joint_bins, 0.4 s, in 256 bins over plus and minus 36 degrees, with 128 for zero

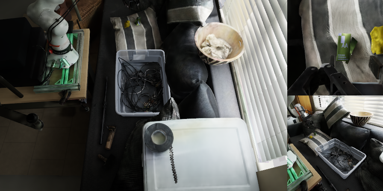R joints 50 45 0 -95 -27 134 -11, 467 469 -3, 21 -25 -94, -96 11 -25, 60. Camera 472 -891 1128, 2 45 -89, 100 -6 -1

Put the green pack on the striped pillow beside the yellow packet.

128 128 128 128 128 128 128 176
